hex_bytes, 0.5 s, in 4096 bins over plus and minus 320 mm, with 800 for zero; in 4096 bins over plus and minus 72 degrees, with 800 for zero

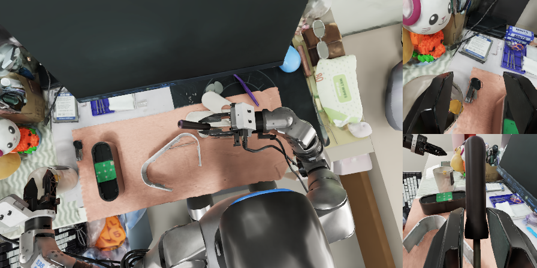R 4 523 61, -99 11 -7, -6 5 100, 19. L -389 561 -59, -32 44 84, 88 -18 44, 45. Camera 743, 0 100 8, 100 0 0

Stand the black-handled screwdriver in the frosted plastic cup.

7FE8077FA7F27F8804FFF8008008008008008006F8
